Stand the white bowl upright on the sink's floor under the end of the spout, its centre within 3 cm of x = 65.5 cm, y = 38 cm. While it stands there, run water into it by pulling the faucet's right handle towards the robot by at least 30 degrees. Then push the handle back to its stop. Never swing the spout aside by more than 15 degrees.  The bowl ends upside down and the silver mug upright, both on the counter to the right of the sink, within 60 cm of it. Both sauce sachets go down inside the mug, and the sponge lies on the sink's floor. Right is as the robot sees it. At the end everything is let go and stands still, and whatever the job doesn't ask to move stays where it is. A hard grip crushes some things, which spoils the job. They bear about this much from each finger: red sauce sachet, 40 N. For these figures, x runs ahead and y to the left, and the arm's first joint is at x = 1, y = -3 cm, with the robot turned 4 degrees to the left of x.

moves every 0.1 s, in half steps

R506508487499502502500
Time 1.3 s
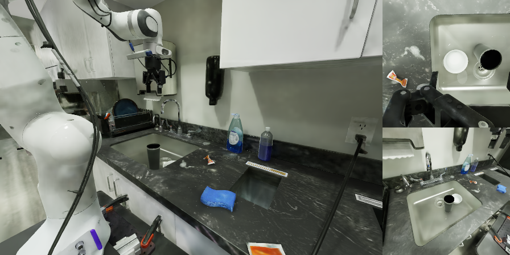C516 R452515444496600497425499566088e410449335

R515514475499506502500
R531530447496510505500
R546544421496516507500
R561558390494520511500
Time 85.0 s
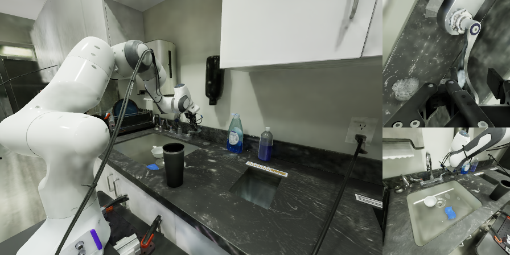C516 R508580520530587540508456590045e437482400

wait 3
R501506498
R502510501
R504520501
R505526504
R509534510500500500494
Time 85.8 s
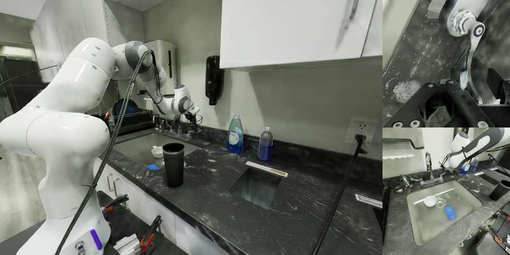C516 R508582520530587539508456590044e437483401

R510540514501500498494
R512540515501500498492
R511536517
R510528514502500501495
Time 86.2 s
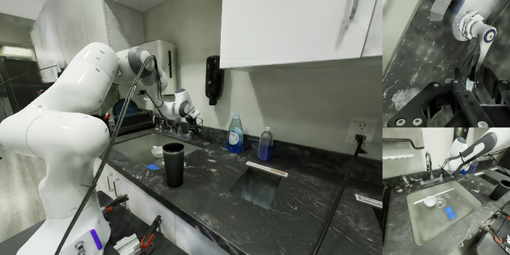C516 R509588521531587539508457590035e438486403

R508520513
R508510509
R504504506
R502500505
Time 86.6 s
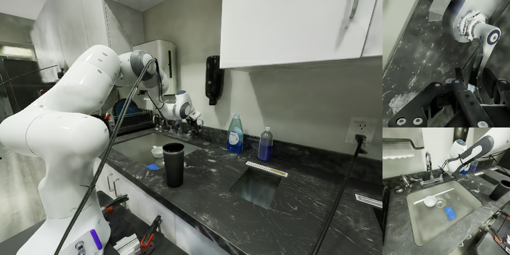C516 R510590522530587540508456589033e439488404

R501500504
hold
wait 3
R502500501500500500467
R500500500500500500467
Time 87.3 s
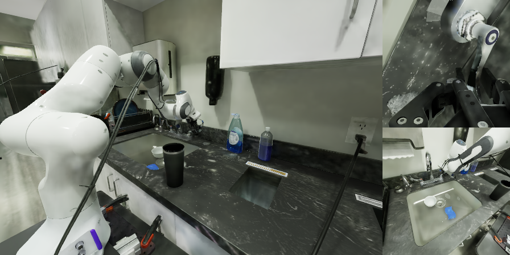C516 R510590522530587540508456589026e439489405

R500500500498500499469
R500500500498498499479
R500498500498498499486
R500500500500500500486
R500500500500500500486
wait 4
R499500497499504502490
R498500493501510504490
R494500487503522510490
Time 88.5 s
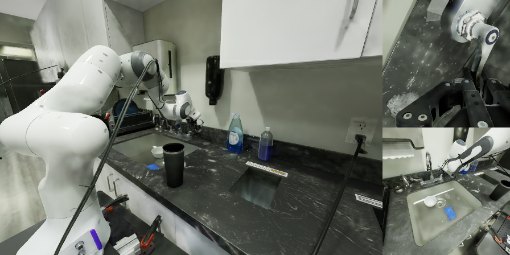C516 R510590522530587540509456589014e439489405

R490500480504534514490
R485500470506550519490
R481500462509560524490
R475500456510566527490
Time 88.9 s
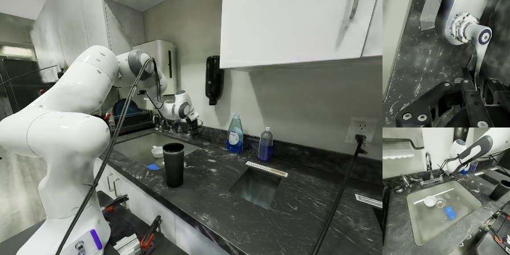C516 R510590522531587539524454585015e437488405

R471500450511568529490
R464500450514568528490
R461500448514568528490
R459500452512562525490
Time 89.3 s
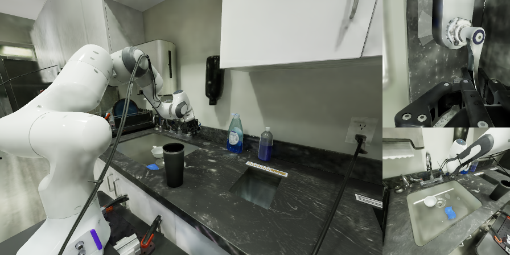C516 R507590518532588536552452571017e432487406

R461502455513556524490
R463502460511544518490
R468502464507536515490
R473502468504526512490
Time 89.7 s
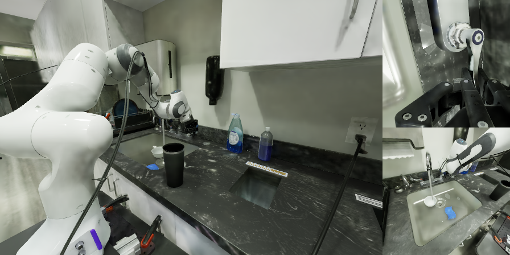C516 R505590516533588534568453555016e428485405

R478502471503518510490
R479502474502514507490
R481502475500512506490
R481502475500512506490
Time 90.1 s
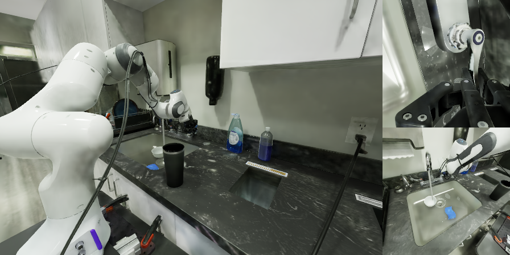C516 R504590515533588534572453552015e427485405

R485502476501508504490
R488502479499504504490
R494502481
R499502485
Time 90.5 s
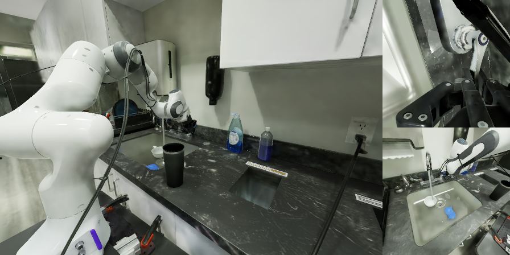C516 R501590514532588534574454549013e426483404

R503504486
R505504487
R506504487494494498490
R508504490493490496490
R515504494490478492490
R520502496487468489490
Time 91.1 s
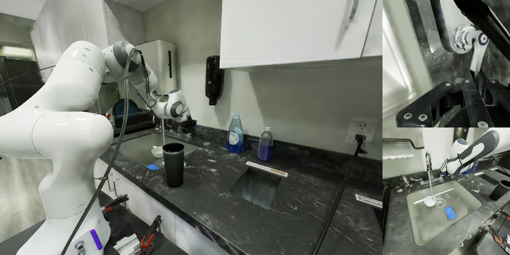C516 R502590514532588534573454550013e426483404

R527502503482452483490
R533504509477442480490
R537504515476434477490
R537504521475432474490
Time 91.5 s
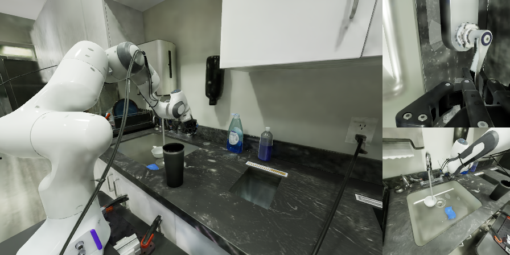C516 R504590515531588536558453567014e429484404

R538504526477430473490
R538504532478430471490
R536504536481432470490
R535504540483434471490
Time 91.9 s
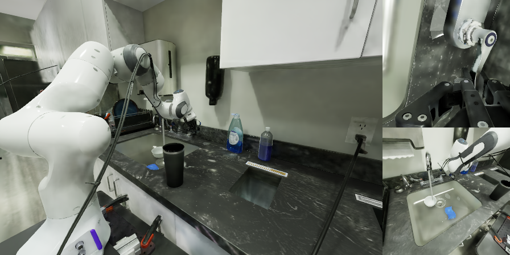C516 R506590517530588537536454581016e434485404

R532504543486442472490
R529504546489448475490
R525504544493456478490
R523504544494464481490
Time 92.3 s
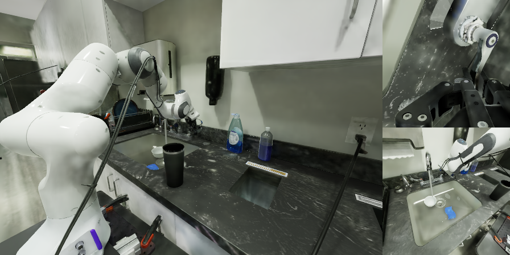C516 R508590520529587539516455588015e437486404

R520504541495470484490
R519504538496474486490
R518502534498478489490
R517502531498482489490
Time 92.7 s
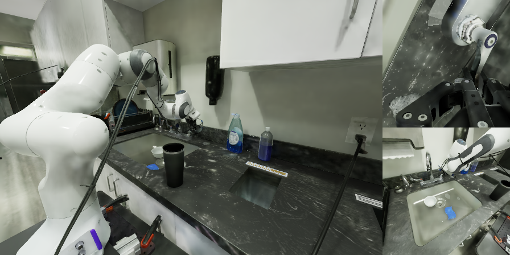C516 R508590522529587540508456589014e439488404

R516502529497484490490
R516502529497484490490
R516502529497486490490
R514502526498488493490
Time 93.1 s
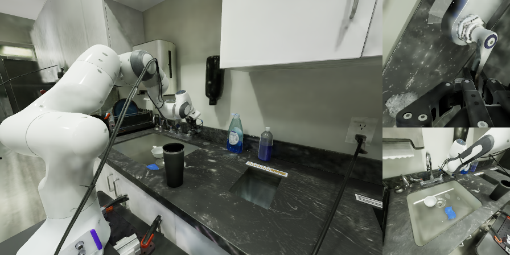C516 R509590523529587540505457590014e439488404

R513502524500492494490
R513502524500492494490
R512502515501496496520
R511502504501498496520
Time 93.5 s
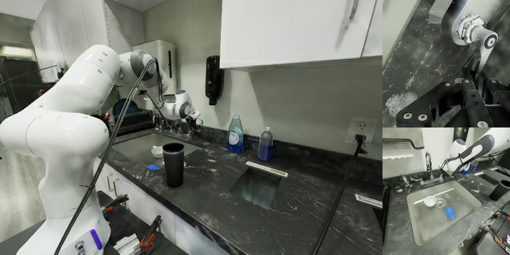C516 R508590523529587540504457590018e439488404

R511502504501498496520
R515496505503500497513
R515476501
R510460497
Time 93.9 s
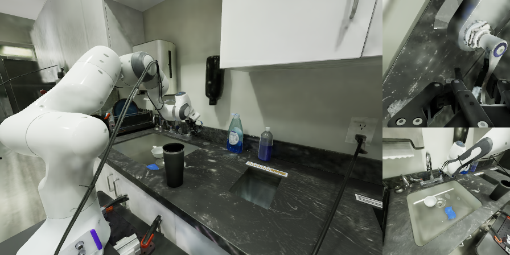C516 R508593522529587539503458591034e439489405

R490442486504494495500
R469426473502490494500
R431420455501478492500
R399420442499468489500
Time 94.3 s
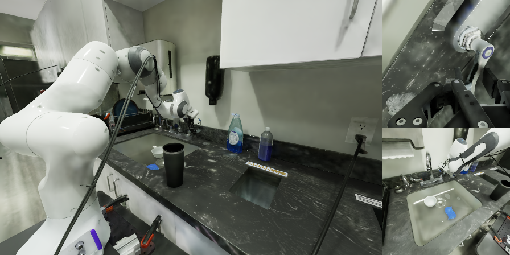C516 R503587522529586542495458590034e437484402

R368440434499456485507
R351460428496448482507
R346484432496440480508
R348500437499434478500
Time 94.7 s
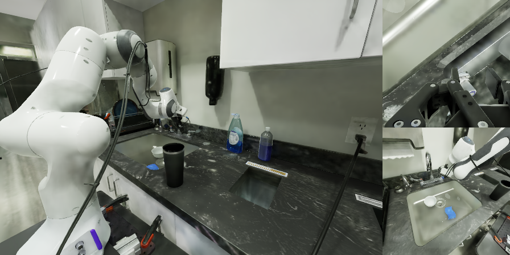C516 R479585516523585547466461586043e431474395

R369522455503430478500
R391540471506430477500
R423564497512428479500
R447582520516426478500
